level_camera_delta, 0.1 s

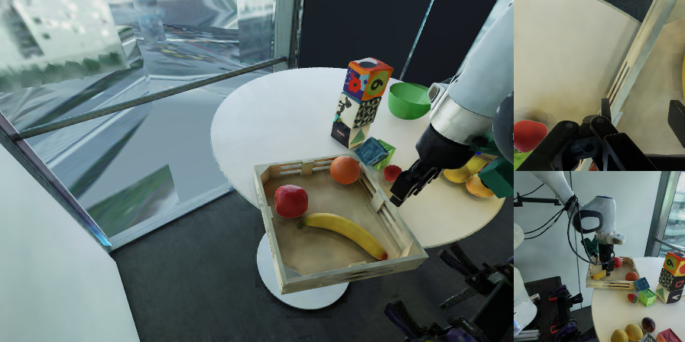R 296 386 310, -2 100 5, -84 1 -54, 51. Camera 498, 0 72 70, 100 0 0

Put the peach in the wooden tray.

R587485523502522500536
